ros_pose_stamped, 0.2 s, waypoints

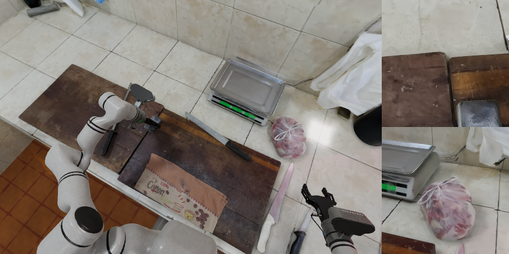R 435 -318 175, 79 22 -57, 28 -96 2, 62. L 416 374 90, 33 -4 -94, -8 -100 1, 50. Camera 130 24 927, 38 20 -90, 47 -88 0
right_pose: {position: {x: 0.4351, y: -0.3183, z: 0.1748}, orientation: {x: -0.878, y: -0.130, z: -0.457, w: 0.058}}
right_gripper: {position: 0.0620}
left_pose: {position: {x: 0.4162, y: 0.3737, z: 0.0899}, orientation: {x: 0.985, y: -0.041, z: 0.169, w: 0.012}}
left_gripper: {position: 0.0500}

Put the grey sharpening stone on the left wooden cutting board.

left_pose: {position: {x: 0.4386, y: 0.4046, z: 0.0907}, orientation: {x: 0.984, y: 0.040, z: 0.174, w: -0.006}}
left_gripper: {position: 0.0246}
